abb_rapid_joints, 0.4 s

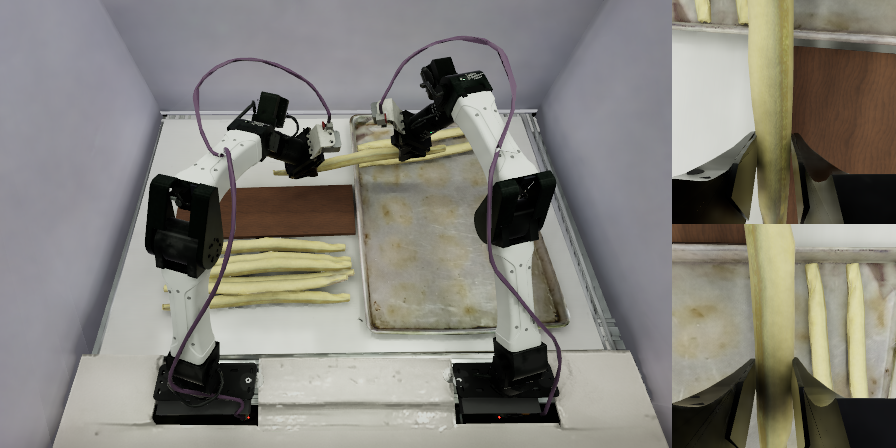R joints 13 139 143 -76 -32 -75, 498 -119 150, 13 58 -81, 98 2 17, 28. L joints -17 121 100 -34 36 57, 480 88 117, 27 -69 -67, -96 -18 -20, 27. Camera -109 45 859, 50 -1 -87, -1 -100 1
T_ROB_R: MoveAbsJ [13.1,138.7,143.0,-75.6,-32.0,-75.4], vmax, fine, tool0;
T_ROB_R: g_MoveTo 27.7;
T_ROB_L: MoveAbsJ [-16.6,121.0,99.8,-34.0,36.2,56.6], vmax, fine, tool0;
T_ROB_L: g_MoveTo 26.8;

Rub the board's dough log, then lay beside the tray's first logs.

T_ROB_R: MoveAbsJ [7.3,144.8,149.7,-81.5,-18.5,-87.0], vmax, fine, tool0;
T_ROB_R: g_MoveTo 21.9;
T_ROB_L: MoveAbsJ [-26.3,126.3,108.2,-28.5,30.6,43.3], vmax, fine, tool0;
T_ROB_L: g_MoveTo 20.1;
